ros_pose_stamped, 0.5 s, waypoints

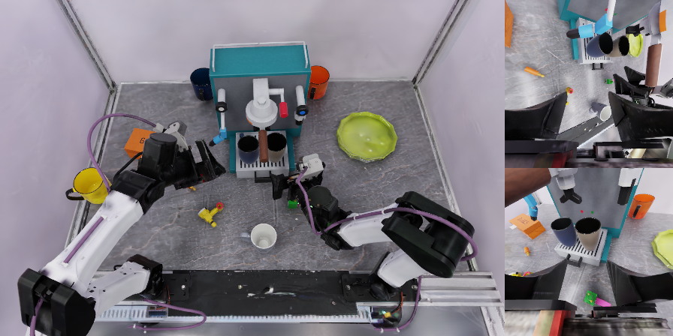R 295 -64 114, 92 37 -12, 36 -93 -10, 84. L 259 151 180, 63 -43 -65, -3 -85 53, 84. Camera -162 11 952, 49 3 -87, 1 -100 -2
right_pose: {position: {x: 0.2948, y: -0.0636, z: 0.1144}, orientation: {x: -0.742, y: -0.104, z: -0.643, w: 0.158}}
right_gripper: {position: 0.0840}
left_pose: {position: {x: 0.2591, y: 0.1514, z: 0.1799}, orientation: {x: 0.905, y: 0.078, z: 0.325, w: 0.264}}
left_gripper: {position: 0.0840}

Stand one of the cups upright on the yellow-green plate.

right_pose: {position: {x: 0.3381, y: -0.0456, z: 0.1066}, orientation: {x: -0.698, y: -0.114, z: -0.697, w: 0.120}}
